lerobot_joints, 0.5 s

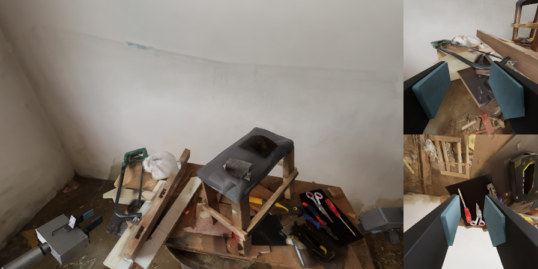R joints 124 -55 72 88 42 -94 12, 421 -568 129, 28 7 -96, -4 100 6, 30. L joints -82 -77 81 -89 -93 41 87, 486 401 87, 82 -52 -22, -53 -85 0, 48. Torso joints 201. Base. Camera 64 2 756, 82 -1 -57, 0 -100 1
{"right_j1.pos": 124.1, "right_j2.pos": -54.9, "right_j3.pos": 72.1, "right_j4.pos": 87.6, "right_j5.pos": 41.8, "right_j6.pos": -94.0, "right_j7.pos": 12.1, "right_grip.pos": 36, "left_j1.pos": -81.9, "left_j2.pos": -77.4, "left_j3.pos": 81.0, "left_j4.pos": -88.6, "left_j5.pos": -92.5, "left_j6.pos": 41.1, "left_j7.pos": 86.6, "left_grip.pos": 58, "t1.pos": 201.0, "forward.pos": 0.0, "left.pos": 0.0, "turn_left.pos": 0.0}

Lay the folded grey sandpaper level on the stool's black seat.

{"right_j1.pos": 124.1, "right_j2.pos": -54.9, "right_j3.pos": 72.1, "right_j4.pos": 87.6, "right_j5.pos": 41.8, "right_j6.pos": -94.0, "right_j7.pos": 12.1, "right_grip.pos": 36, "left_j1.pos": -73.8, "left_j2.pos": -69.2, "left_j3.pos": 84.1, "left_j4.pos": -107.8, "left_j5.pos": -77.4, "left_j6.pos": 37.2, "left_j7.pos": 59.8, "left_grip.pos": 61, "t1.pos": 201.0, "forward.pos": 0.0, "left.pos": 0.1, "turn_left.pos": 0.1}
